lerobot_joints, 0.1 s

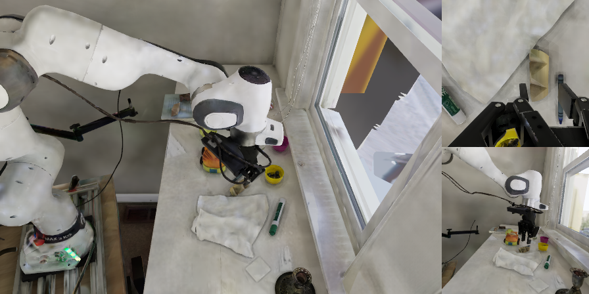R joints -18 1 7 -120 1 121 -30, 535 -98 63, -2 1 -100, -34 94 2, 40. Camera 300 -603 742, 22 67 -71, 95 -32 0
{"j1.pos": -18.1, "j2.pos": 0.9, "j3.pos": 7.4, "j4.pos": -120.5, "j5.pos": 0.9, "j6.pos": 121.5, "j7.pos": -30.5, "grip.pos": 46}

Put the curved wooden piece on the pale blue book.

{"j1.pos": -17.9, "j2.pos": 2.2, "j3.pos": 7.6, "j4.pos": -125.3, "j5.pos": 0.6, "j6.pos": 128.5, "j7.pos": -33.0, "grip.pos": 46}
